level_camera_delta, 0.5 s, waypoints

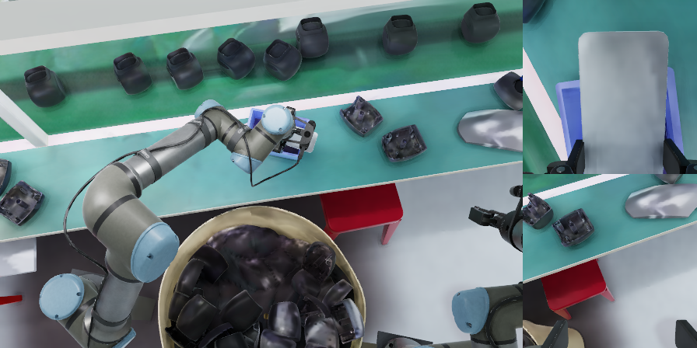R 544 1069 249, 9 89 45, 98 0 -19, 87. L 78 1369 576, 14 96 25, -33 29 -90, 66. Camera 1485, 0 95 31, 100 0 0

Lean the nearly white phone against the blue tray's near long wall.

L537463418541525481484
